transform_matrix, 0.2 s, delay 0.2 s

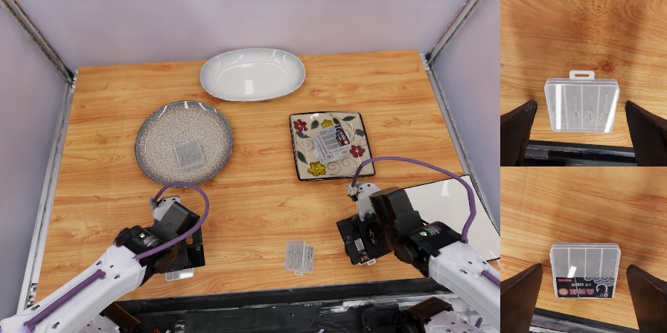R 185 -239 22, 31 13 -94, 37 -93 0, 86. L 153 209 17, 23 5 -97, 14 -99 -1, 86. Camera 50 43 795, 40 -1 -91, -2 -100 0
right matrix: 0.876 0.365 0.314 0.185 0.342 -0.931 0.127 -0.239 0.339 -0.004 -0.941 0.022; gripper: 0.086
left matrix: 0.961 0.144 0.235 0.153 0.137 -0.989 0.049 0.209 0.239 -0.015 -0.971 0.017; gripper: 0.086

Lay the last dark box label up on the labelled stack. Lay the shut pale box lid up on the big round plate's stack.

right matrix: 0.883 0.359 0.302 0.181 0.336 -0.933 0.126 -0.240 0.327 -0.010 -0.945 0.017; gripper: 0.087
left matrix: 0.962 0.144 0.232 0.152 0.136 -0.989 0.050 0.210 0.237 -0.017 -0.971 0.016; gripper: 0.087
